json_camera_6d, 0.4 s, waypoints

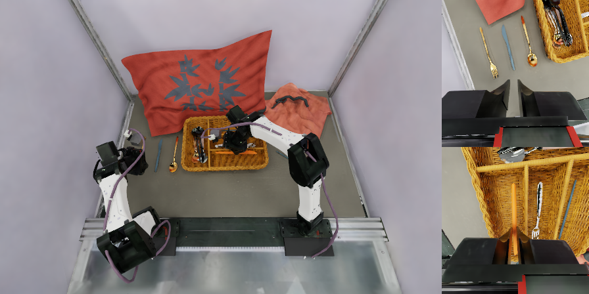R 66 19 998, -38 44 82, 5 -87 49, 8. L -323 72 927, 21 -23 95, 96 20 -17, 18. Camera 963, -4 -50 -86
{"right": {"position": [0.066, 0.019, 0.998], "rotation": [-0.926, -0.223, -0.306, 0.048, -0.870, 0.491], "gripper": 0.008}, "left": {"position": [-0.323, 0.072, 0.927], "rotation": [0.151, -0.952, -0.266, 0.965, 0.200, -0.170], "gripper": 0.018}}

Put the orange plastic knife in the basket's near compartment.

{"right": {"position": [0.064, 0.046, 1.028], "rotation": [-0.921, -0.186, -0.342, -0.019, -0.856, 0.517], "gripper": 0.000}, "left": {"position": [-0.323, 0.072, 0.927], "rotation": [0.152, -0.952, -0.265, 0.964, 0.201, -0.171], "gripper": 0.018}}
